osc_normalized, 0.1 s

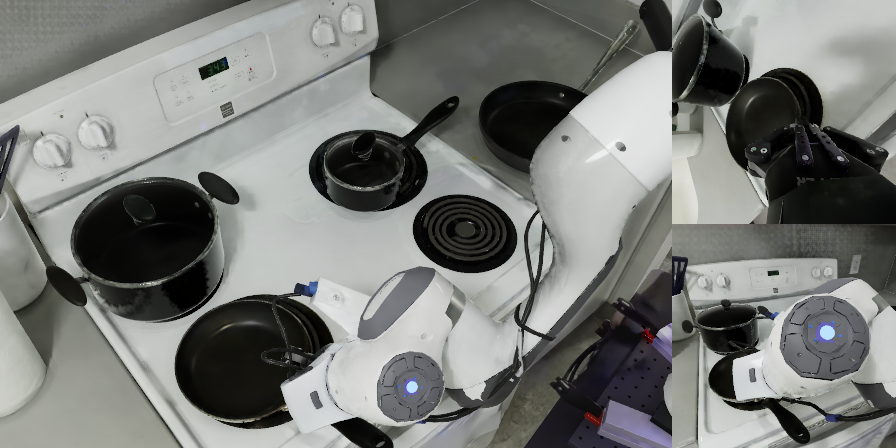R 464 454 45, 59 -15 -79, -73 -51 -45, 5. Camera 111 781 895, 45 -49 -75, -73 -68 0

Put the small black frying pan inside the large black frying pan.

[-0.004, -0.010, 0.029, 0.000, 0.000, 0.000, 1.00]
